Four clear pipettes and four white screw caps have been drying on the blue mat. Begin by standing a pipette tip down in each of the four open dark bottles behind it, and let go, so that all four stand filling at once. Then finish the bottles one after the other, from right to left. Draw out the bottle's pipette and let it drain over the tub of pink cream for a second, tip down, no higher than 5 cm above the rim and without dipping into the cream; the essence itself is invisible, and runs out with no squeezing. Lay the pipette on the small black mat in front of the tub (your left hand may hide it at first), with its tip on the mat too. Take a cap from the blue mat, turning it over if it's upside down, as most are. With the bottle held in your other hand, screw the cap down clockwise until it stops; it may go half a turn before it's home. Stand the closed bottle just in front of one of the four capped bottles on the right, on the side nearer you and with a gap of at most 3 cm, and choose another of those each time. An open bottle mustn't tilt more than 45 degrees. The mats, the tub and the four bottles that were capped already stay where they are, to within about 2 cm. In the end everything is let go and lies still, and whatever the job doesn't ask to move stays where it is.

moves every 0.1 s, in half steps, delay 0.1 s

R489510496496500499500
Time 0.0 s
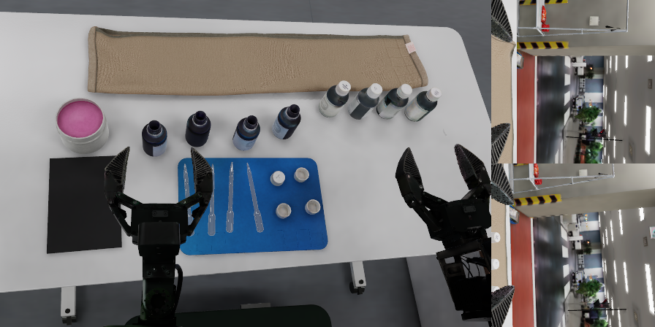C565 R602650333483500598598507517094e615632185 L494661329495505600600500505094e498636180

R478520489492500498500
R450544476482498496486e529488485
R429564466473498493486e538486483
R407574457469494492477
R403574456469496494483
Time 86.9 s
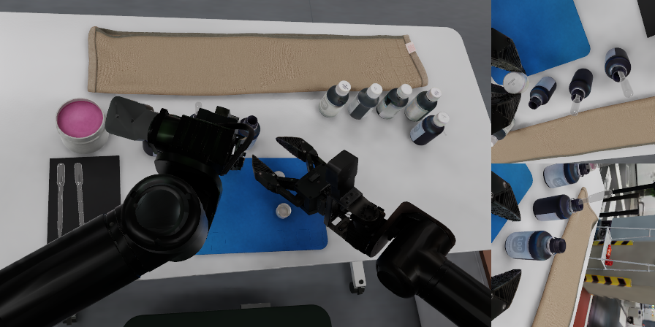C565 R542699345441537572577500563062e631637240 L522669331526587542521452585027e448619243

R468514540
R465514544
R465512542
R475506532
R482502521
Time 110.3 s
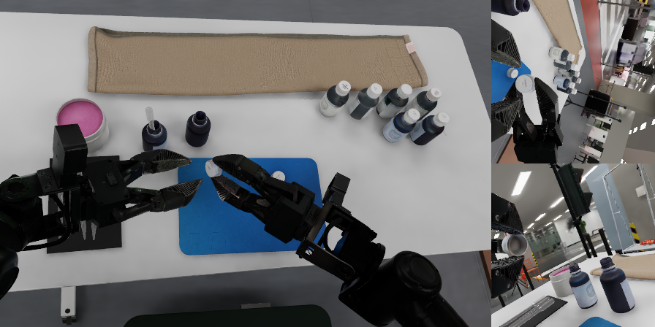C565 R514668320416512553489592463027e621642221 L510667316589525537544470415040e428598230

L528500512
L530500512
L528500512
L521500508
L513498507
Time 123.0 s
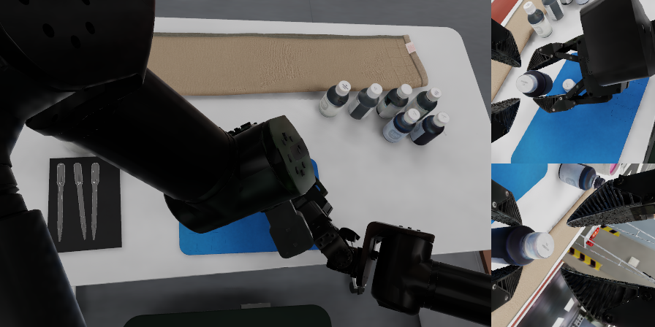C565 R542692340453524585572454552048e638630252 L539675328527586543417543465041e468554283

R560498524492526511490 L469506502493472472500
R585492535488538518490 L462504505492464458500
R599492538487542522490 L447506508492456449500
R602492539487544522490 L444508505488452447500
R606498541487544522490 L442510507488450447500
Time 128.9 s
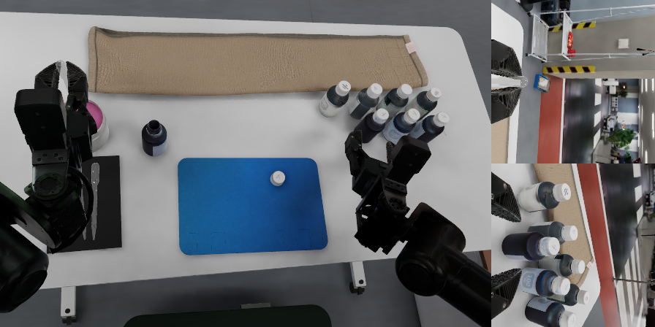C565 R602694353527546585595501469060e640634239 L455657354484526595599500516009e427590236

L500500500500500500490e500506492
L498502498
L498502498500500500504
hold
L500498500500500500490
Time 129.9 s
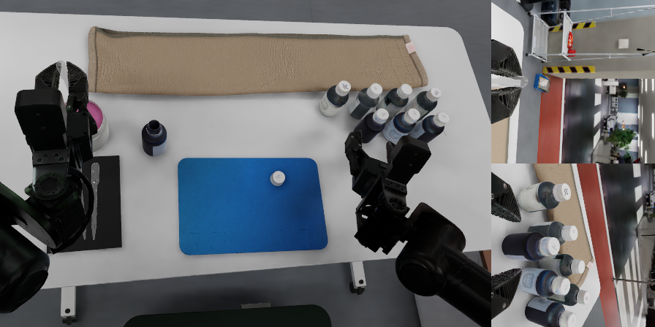C565 R602694353527546585595501469060e640634239 L455658353484526595599500516009e427591235

L500500500500500500504
hold
L500500500500500500490
hold
L500500500500500500504
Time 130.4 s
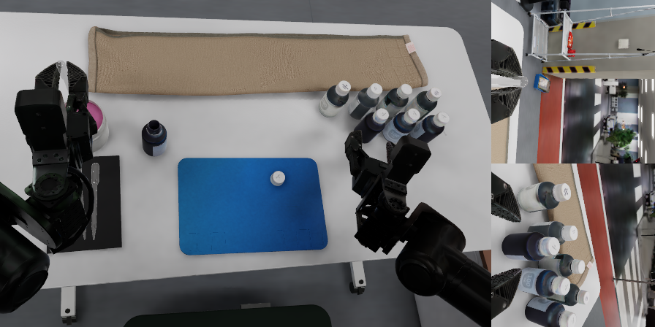C565 R602694353527546585595501469060e640634239 L455658354484526595599500516009e427591235

hold
L500500500500500500490
hold
L504500482500500500504
L505498464
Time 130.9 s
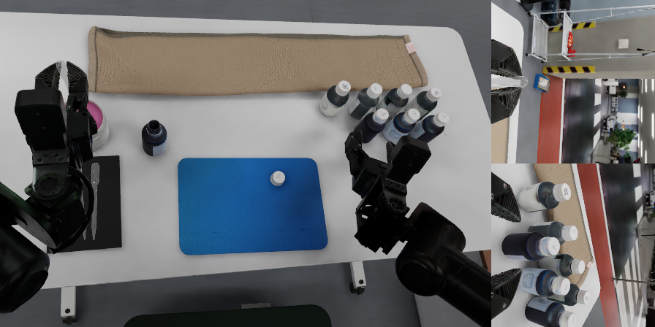C565 R602694353527546585595501469060e640634239 L455657353484526595599500516009e427591235

L508506428494500499490
L514512401490500498491
L519542416468500496504
L523566443449502492500
L529562475441504490490
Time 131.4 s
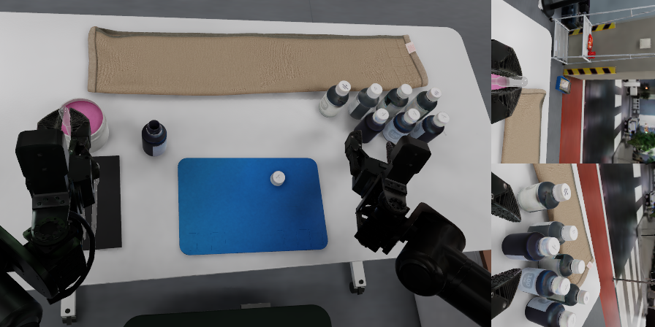C565 R602694353527546585595501469060e640634239 L458665335485543589599501516009e424586228

L528566493437502490491
L531564506437502490504
L531566510435504489500
L528568514434504491490
L524570515434502491491e574542631
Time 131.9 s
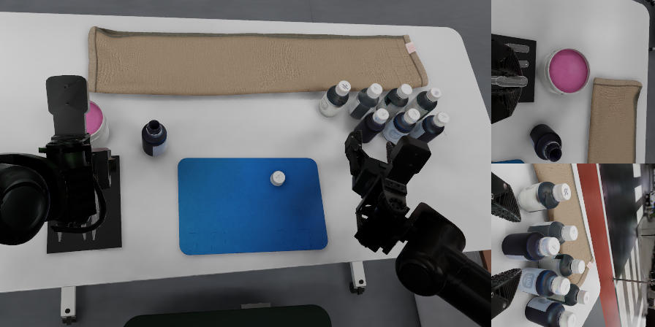C565 R602694353527546585595501469060e640634239 L465689327494590543599500514009e428585241

L522572514444502493504e590548624
L518578510453500493500
L511572504470500498490
L501554516489498502491
L498540510498498502504
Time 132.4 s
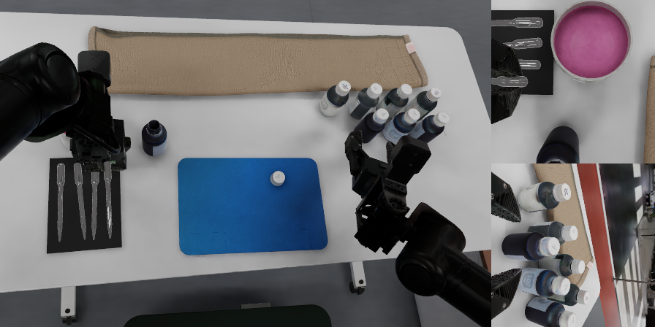C565 R602694353527546585595501469060e640634239 L470707328500600504599499512009e448594267

L497528504500500502490
L500516500
L500510498500500500504
L498506498500500500514
L498504498500500500508
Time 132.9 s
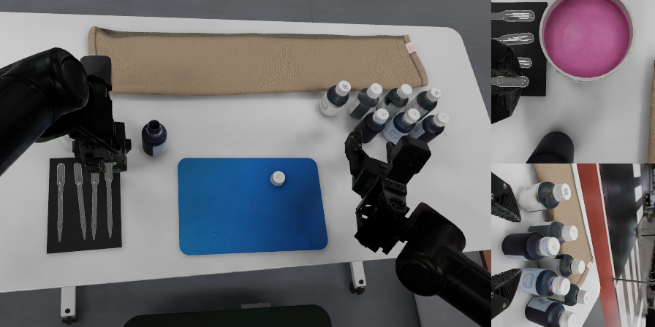C565 R602694353527546585595501469060e640634239 L470712329500600504599500512010e452596269

L500500500500500500505
hold
hold
hold
hold
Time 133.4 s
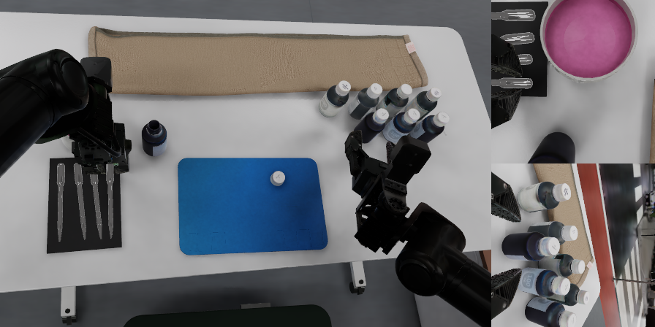C565 R602694353527546585595501469060e640634239 L470712329500600503599500512017e451596269

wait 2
L500492502
L500482502
L504466503508502500500
L509456506517506497500
L521464508538516493512
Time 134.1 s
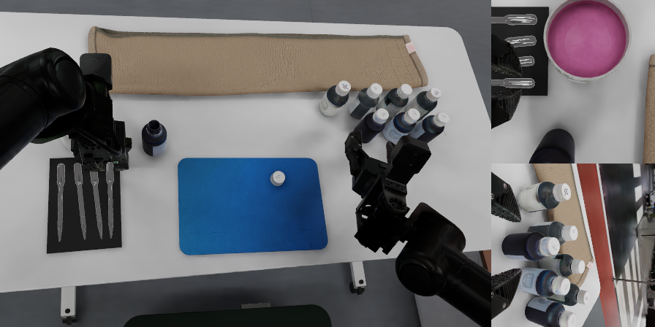C565 R602694353527546585595501469060e640634239 L470707330500600507599499511017e447594265

L530472512556522493512
L542486492563526490520
L547492489565528489514
L546500483564528488520
L542504482563526490514
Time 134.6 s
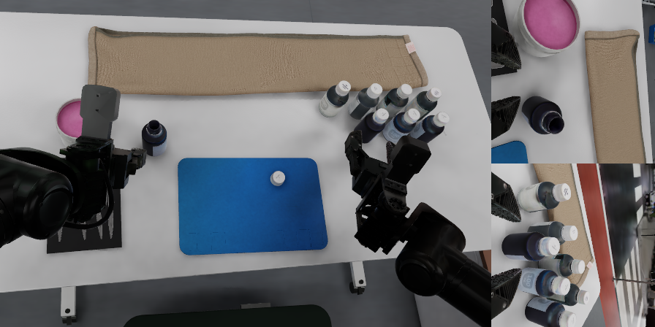C565 R602694353527546585595501469060e640634239 L478699337513579560599494486038e432594244

L537510479559524491518e512562451
L533516480555522492513e531580467
L522518484536514493511
L513520484521510496506
L505506497510504500500
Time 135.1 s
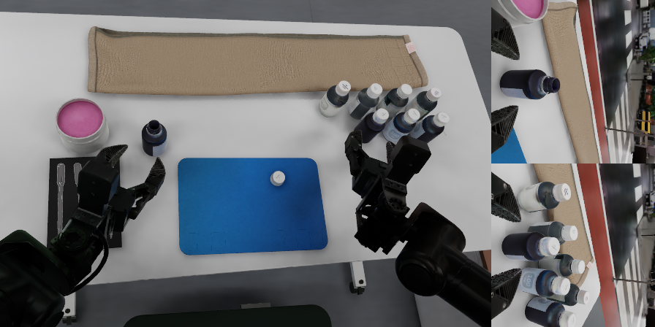C565 R602694353527546585595501469060e640634239 L486697336532540586594499466060e435607235

L503508496
hold
hold
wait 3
L505504507
L505508515
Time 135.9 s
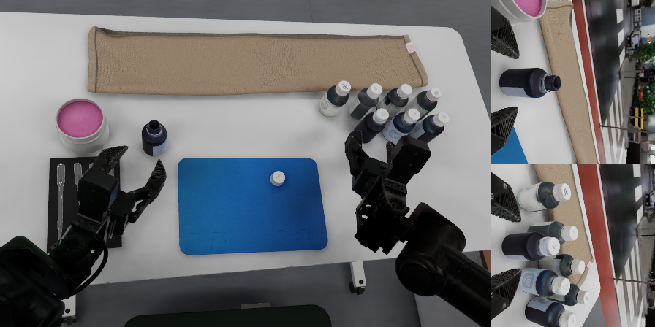C565 R602694353527546585595501469060e640634239 L487698336533538587594500465061e437610235

L512514533
L515518548
L519516551
L517516550
L511512537
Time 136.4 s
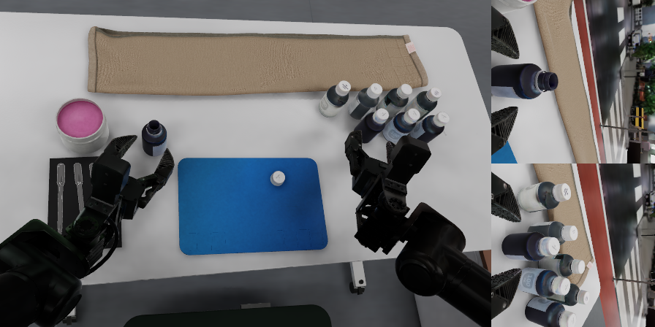C565 R602694353527546585595501469060e640634239 L490702345533538586593500465061e442615239

L507506524
L500502510
L499500506
L497498504502500500468
L497498504502500498468
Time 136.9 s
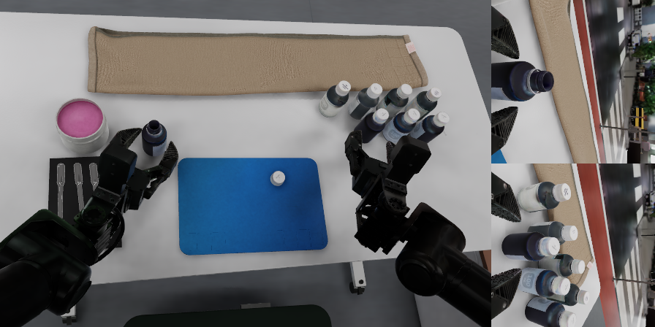C565 R602694353527546585595501469060e640634239 L491704349533538587594500465058e445617242

L500500502500500498475
L500502500500500500483
L502492498500500500483
L504484499500500500483
L534478503
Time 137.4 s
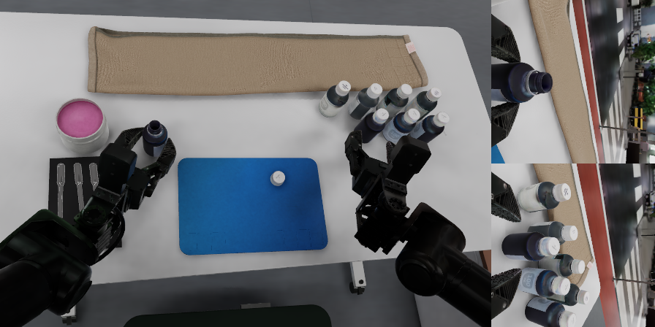C565 R602694353527546585595501469060e640634239 L492703349533538587594500465048e445617242

L564478509
L590492508
L597506507
L565514503e532528504
L528514502e521522496
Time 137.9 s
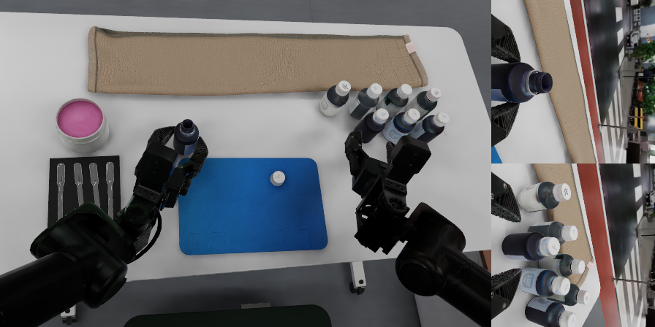C565 R602694353527546585595501469060e640634239 L509702350533537587593500464048e449619245

L500512502
L500508500
hold
hold
L500502498500500500516
